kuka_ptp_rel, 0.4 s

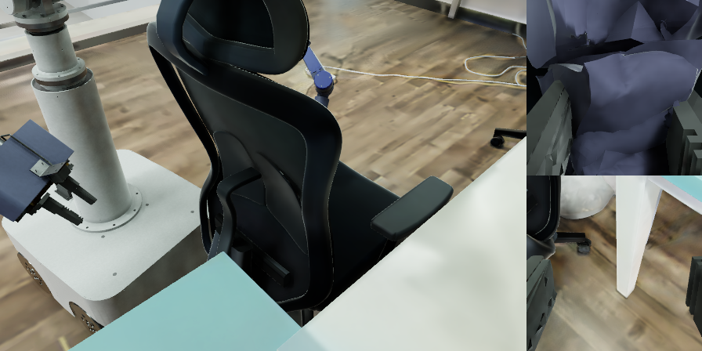R joints 9 26 3 -138 17 55 63, 374 -299 875, 63 34 -70, 48 -88 1, 41. L joints 21 59 -36 -56 -103 42 94, 412 360 528, 19 -66 -73, -96 -27 0, 24. Camera 906 -510 1353, -46 62 -64, 80 60 0

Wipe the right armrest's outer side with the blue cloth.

R: GRIP(41.1)
L: PTP_REL {A1 -0.16, A2 0.90, A3 -0.22, A4 1.71, A5 -0.45, A6 0.21, A7 1.32}
L: GRIP(0.0)
